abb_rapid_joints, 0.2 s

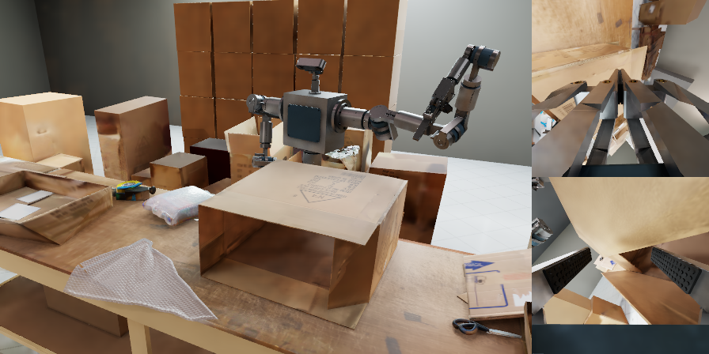R joints 107 -101 -145 -78 63 21 -5, 243 322 165, 28 96 -9, 60 -24 -77, 92. L joints -144 -9 73 -81 95 -119 88, 362 687 524, 65 -15 -74, 76 17 63, 0. Camera 1701 1195 862, -70 -63 -34, -67 74 0
T_ROB_R: MoveAbsJ [106.8,-101.5,-144.8,-77.9,63.3,20.9,-5.4], vmax, fine, tool0;
T_ROB_R: g_MoveTo 91.9;
T_ROB_L: MoveAbsJ [-144.0,-9.0,73.2,-81.0,95.1,-118.7,88.4], vmax, fine, tool0;
T_ROB_L: g_MoveTo 0.0;

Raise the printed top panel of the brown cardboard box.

T_ROB_R: MoveAbsJ [108.4,-103.2,-145.9,-75.1,63.1,19.3,-4.7], vmax, fine, tool0;
T_ROB_L: MoveAbsJ [-144.0,-8.7,73.2,-81.0,95.2,-118.8,88.5], vmax, fine, tool0;
